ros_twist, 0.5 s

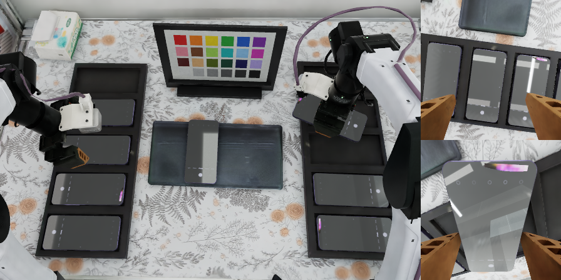R 430 -256 74, 4 0 -100, 91 -41 4, 75. L 346 299 105, 5 -41 -91, -99 -15 1, 88. Camera -6 -3 863, 42 3 -91, 2 -100 -2

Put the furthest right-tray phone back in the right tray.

right_twist: {linear: {x: 0.060, y: -0.061, z: -0.022}, angular: {x: -0.03, y: 0.01, z: 0.49}}
right_gripper: {position: 0.063}
left_twist: {linear: {x: 0.000, y: 0.000, z: 0.000}, angular: {x: 0.00, y: 0.00, z: 0.00}}
left_gripper: {position: 0.088}
